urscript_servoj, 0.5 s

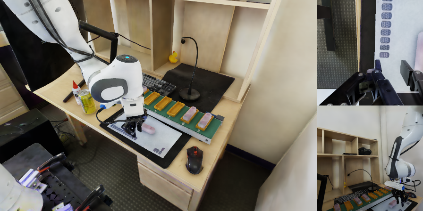R joints 19 18 -26 -144 22 160 61, 450 -83 48, 0 0 -100, 100 2 0, 35. Camera 86 -468 632, 62 45 -64, 58 -81 -1
servoj([0.3294, 0.3182, -0.4477, -2.5167, 0.3859, 2.7862, 1.0728])
rq_move(153)

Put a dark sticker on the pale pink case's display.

servoj([0.2652, 0.3817, -0.3698, -2.5013, 0.4492, 2.8344, 1.0247])
rq_move(151)
